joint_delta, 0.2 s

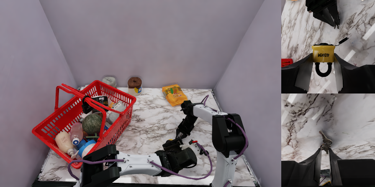R joints 8 119 82 -57 -7 48, 329 -209 15, -9 12 -99, -65 -76 -3, 17. L joints -75 116 79 -6 -42 10, 241 -136 100, 78 -35 -51, -62 -54 -58, 44. Camera -79 30 826, 70 1 -72, 2 -100 1

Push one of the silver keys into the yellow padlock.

R509501494498522513515 L500500500500500500486
